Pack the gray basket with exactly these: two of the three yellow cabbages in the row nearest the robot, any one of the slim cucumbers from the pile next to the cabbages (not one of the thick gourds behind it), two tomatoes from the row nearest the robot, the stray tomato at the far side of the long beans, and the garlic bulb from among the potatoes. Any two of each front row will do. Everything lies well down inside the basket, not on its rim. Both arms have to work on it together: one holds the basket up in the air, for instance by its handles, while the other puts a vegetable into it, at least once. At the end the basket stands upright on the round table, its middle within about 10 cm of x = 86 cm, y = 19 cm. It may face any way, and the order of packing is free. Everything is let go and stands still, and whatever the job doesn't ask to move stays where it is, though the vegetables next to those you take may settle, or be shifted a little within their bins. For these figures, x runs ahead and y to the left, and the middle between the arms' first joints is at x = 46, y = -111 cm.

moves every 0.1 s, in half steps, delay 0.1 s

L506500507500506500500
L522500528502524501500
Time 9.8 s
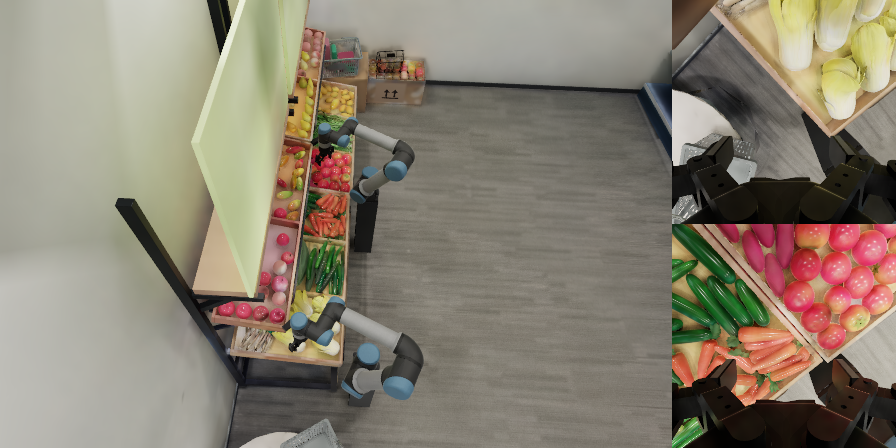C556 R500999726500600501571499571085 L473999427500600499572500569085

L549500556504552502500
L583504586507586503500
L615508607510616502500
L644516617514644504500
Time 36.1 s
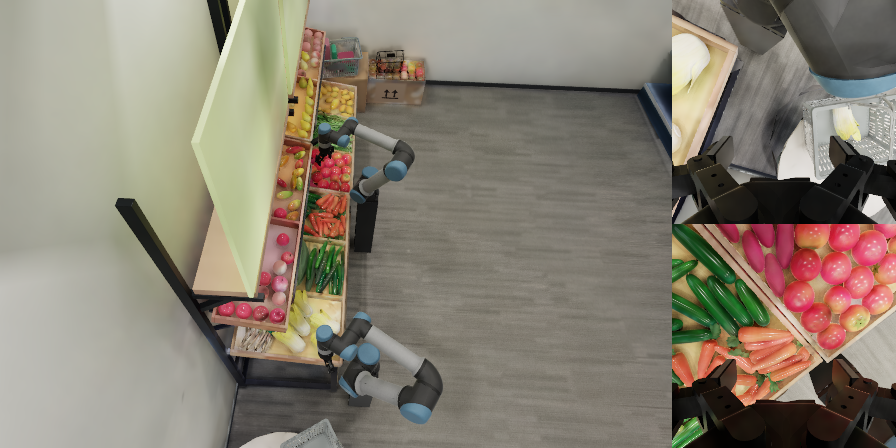C556 R500999726500600501571499571085 L503999406504598481535481408084

L434564626488530497500
L430586662485538495500
L438606696481546498500
L458626721478552499500
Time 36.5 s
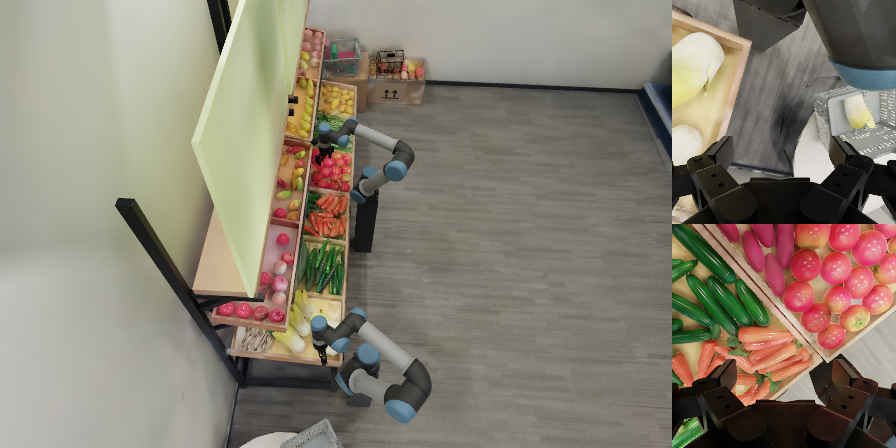C556 R500999726500600501571499571085 L495999420502597477524477406084

L476604677482540500500
L501616686481544502500
L528626690480546504500
L554642700480552506500
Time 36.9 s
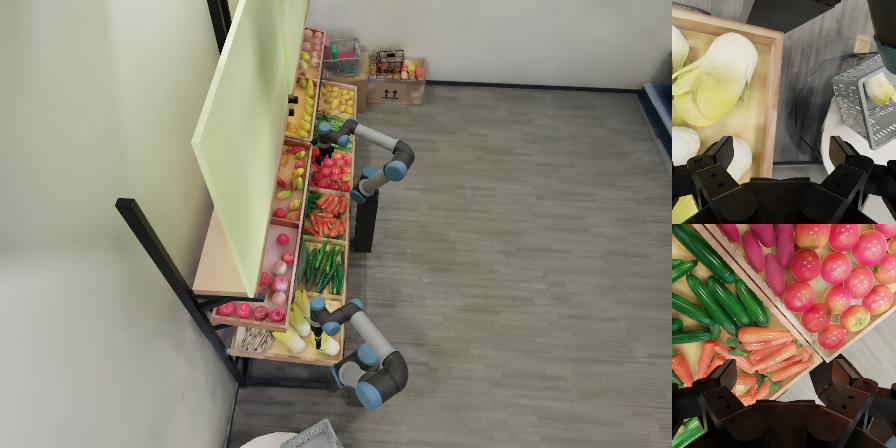C556 R500999726500600501571499571085 L491999443497595470506470405084

L550616656484542506500
L571622650483544508500
L586624636484544510500
L601630629483546512500
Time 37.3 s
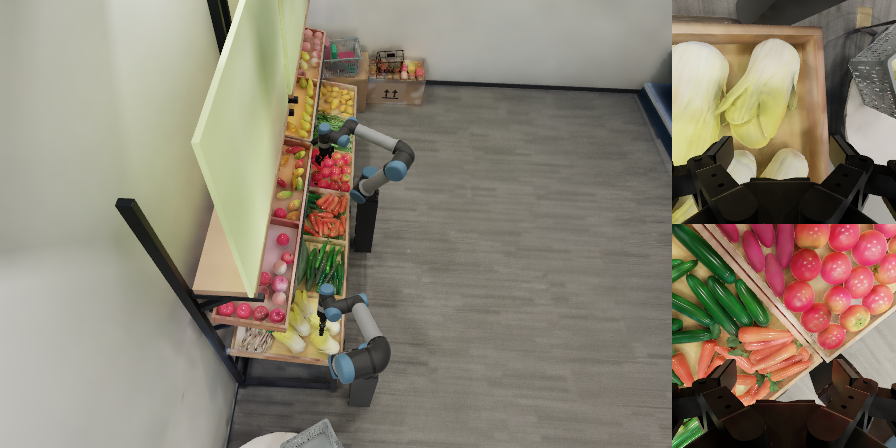C556 R500999726500600501571499571085 L497999465489593464489463408084

L607630615485546513500
L604618593487544514500
L591600569490536511500
L569574546493528510500
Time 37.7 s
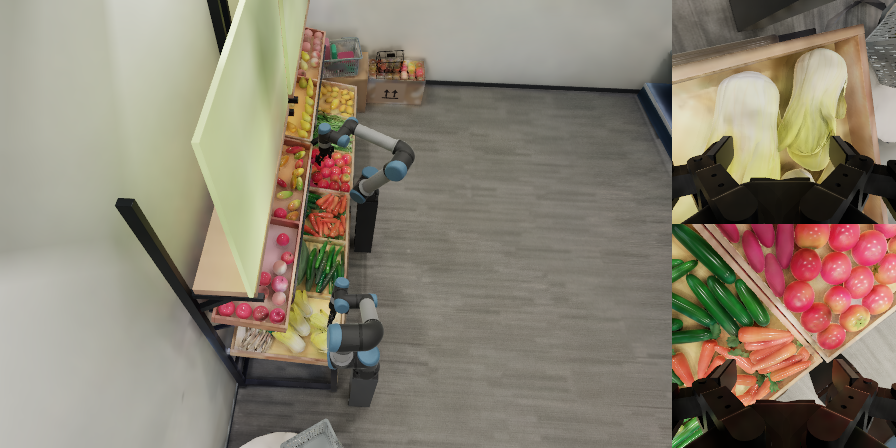C556 R500999726500600501571499571085 L509999480477590462474457414084

L545548526495518506500
L525530512496510505500
L514516504496506503500
L505510498
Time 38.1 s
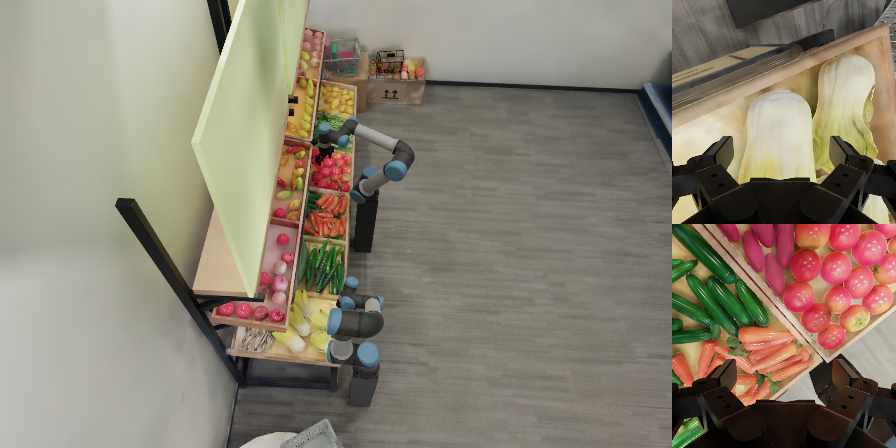C556 R500999726500600501571499571085 L516999485471588463468454417084

L502506496
L500504496
L500504496
L499502497
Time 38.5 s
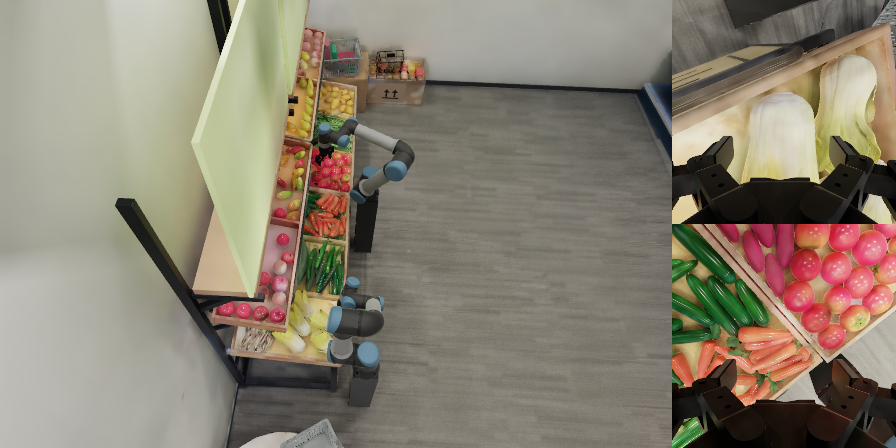C556 R500999726500600501571499571085 L516999485471588462467454418084

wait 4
L499506497502498501500
L496514494504498502500
L495520491505498503500
L494524490506498505500
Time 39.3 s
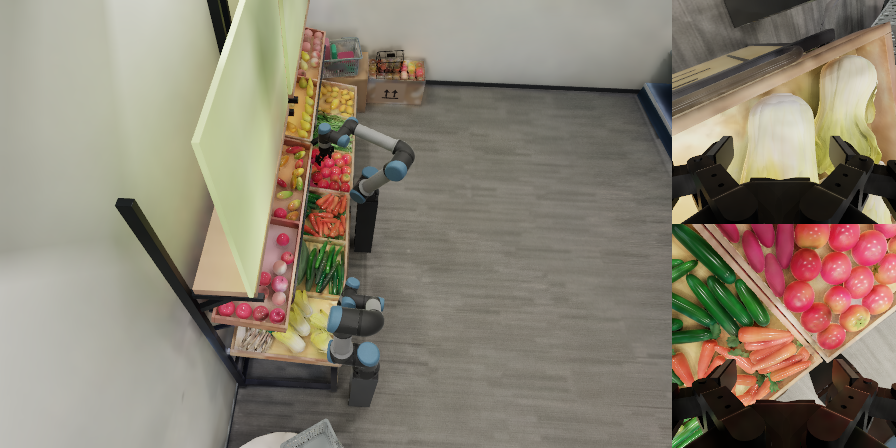C556 R500999726500600501571499571085 L516999484470588462468454418084

L493526488506498505500
L493528488505498504500
L493528488
L493528488503498504500
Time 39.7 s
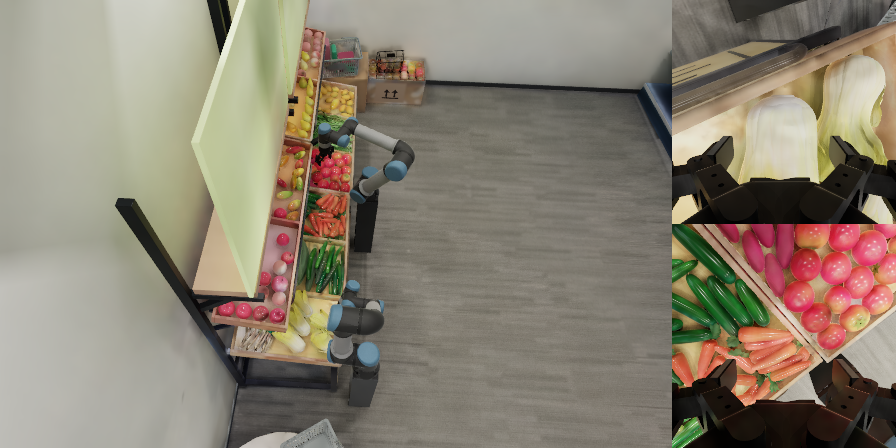C556 R500999726500600501571499571085 L515999483469588464469455416084

L492526489
L492524489
L493522492
L493520492
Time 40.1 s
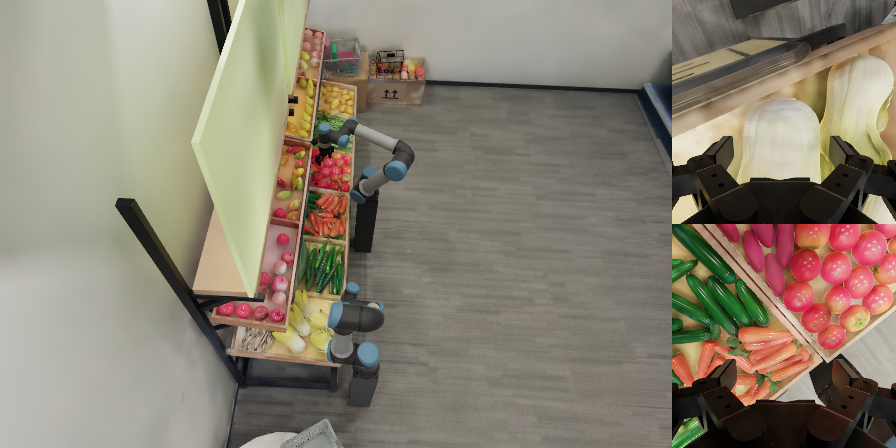C556 R500999726500600501571499571085 L514999481468588465470455416084

L493518492
L494516493
L494512495
L495512496
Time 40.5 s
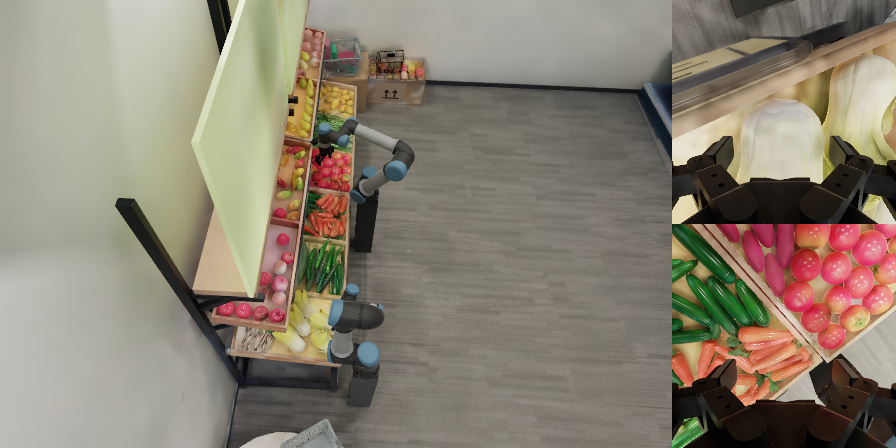C556 R500999726500600501571499571085 L513999480468588465470455416084

L495510496
L495510496
L495510496
L495508496
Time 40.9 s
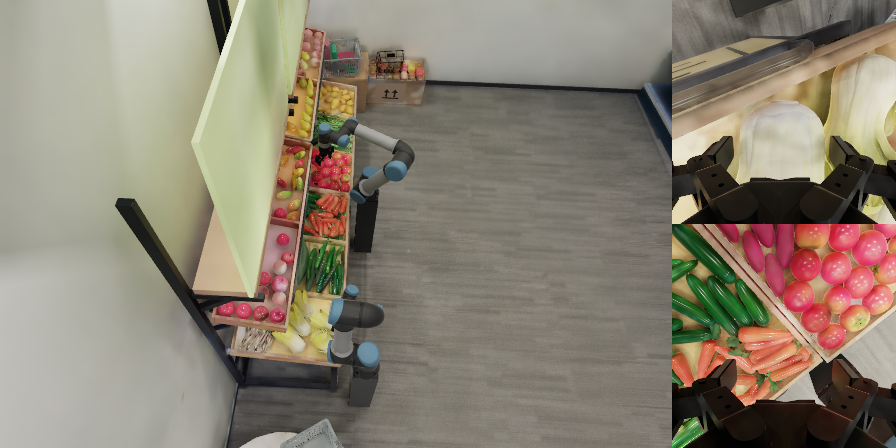C556 R500999726500600501571499571085 L513999480468588465470455415084

L495508496
L495508496
L497508496
L497508496
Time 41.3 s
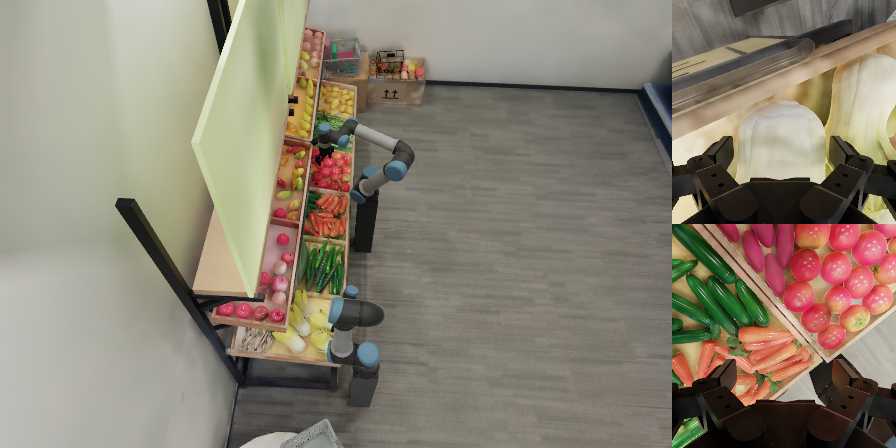C556 R500999726500600501571499571085 L512999479468588465470455415084

L497508496
L497508496
L495508496
L495506497
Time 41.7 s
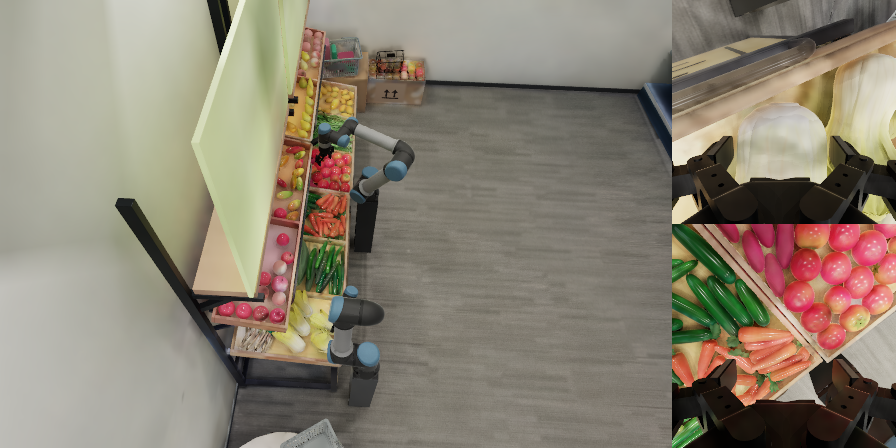C556 R500999726500600501571499571085 L512999479468588465470455415084

L495506497
L496504498
L498504499
hold
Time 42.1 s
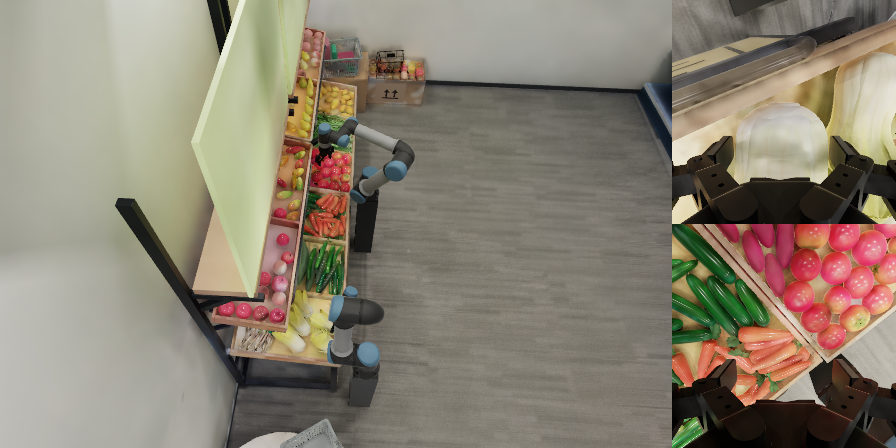C556 R500999726500600501571499571085 L512999479468588465470455415084

hold
hold
hold
L500500500500500500460
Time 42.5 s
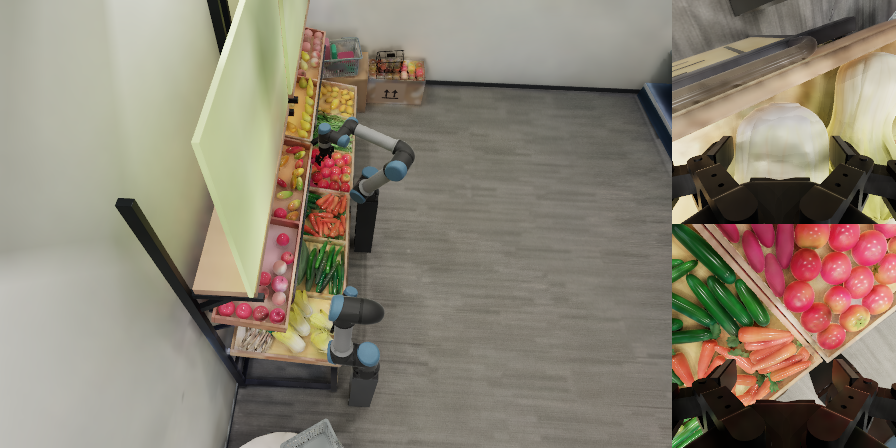C556 R500999726500600501571499571085 L512999479468588465470455415084

L500500500502500501460
L500500500502500501460
hold
L500498500500500500460
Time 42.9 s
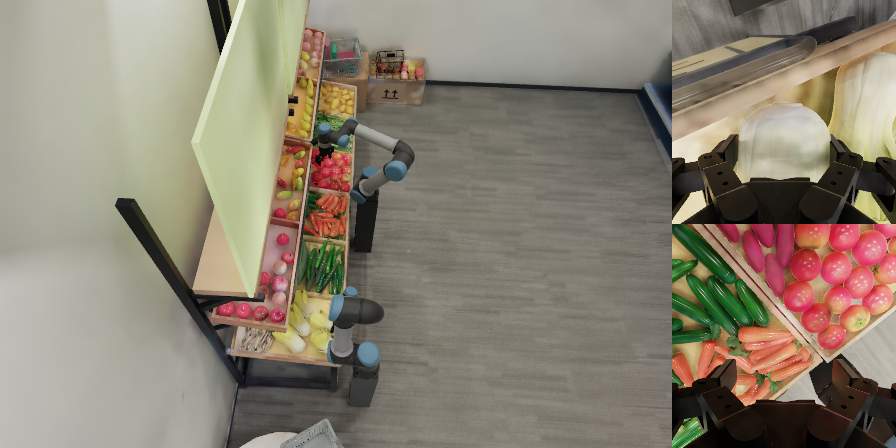C556 R500999726500600501571499571085 L512999479468588465470456415071

L507494499500500500460
L506494501500500500460
L506496501500500500460
L504496500
